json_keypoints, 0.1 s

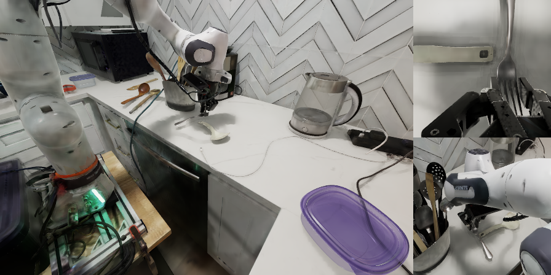R 529 -50 43, -8 17 -98, 14 98 16, 26. Camera 42 -592 411, 55 60 -58, 73 -68 0
{"arm": {"points": [539.1, -70.2, 160.7, 525.8, -72.6, 39.3, 532.2, -27.3, 46.5]}}

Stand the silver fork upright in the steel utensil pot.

{"arm": {"points": [453.7, -40.3, 257.1, 466.9, -35.8, 137.5, 467.7, -16.0, 140.0]}}
